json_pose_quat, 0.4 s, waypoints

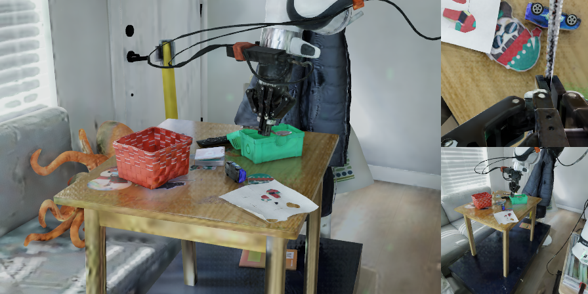R 562 15 103, 11 21 -97, 86 -51 -1, 7. Camera 300 1217 486, 27 -90 -33, -96 -29 0
{"arm": {"position": [0.562, 0.015, 0.103], "rotation": [0.066, -0.862, -0.492, -0.101], "gripper": 0.007}}

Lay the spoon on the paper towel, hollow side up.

{"arm": {"position": [0.527, 0.155, 0.071], "rotation": [0.001, -0.873, -0.488, 0.004], "gripper": 0.000}}
